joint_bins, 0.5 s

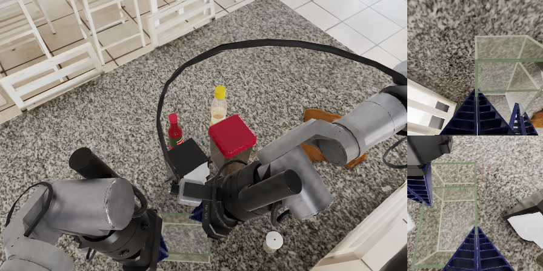R joints -54 -21 76 -99 -22 58 -47, 322 126 102, 37 50 -78, 80 -59 0, 3. L joints -44 64 -57 -99 84 70 -3, 287 217 103, -15 -20 -97, 81 -59 0, 3. Camera 121 230 770, 46 -30 -84, -55 -83 0

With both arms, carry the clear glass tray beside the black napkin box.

83 148 151 210 19 53 12 0 162 149 136 115 122 90 73 0
